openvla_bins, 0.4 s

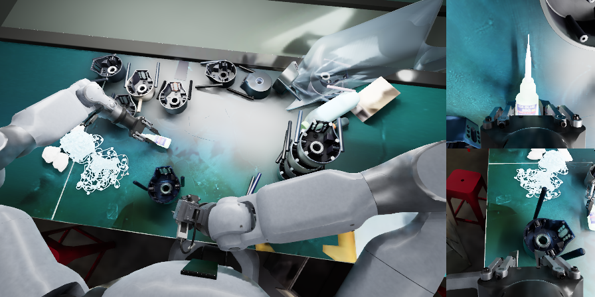R -149 182 680, -57 9 82, 22 -94 26, 29. L -273 -37 913, 57 45 69, 32 -89 32, 37. Camera 867, 0 -34 -94

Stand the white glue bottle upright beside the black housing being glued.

128 128 128 128 128 128 84 137 118 104 128 128 128 78
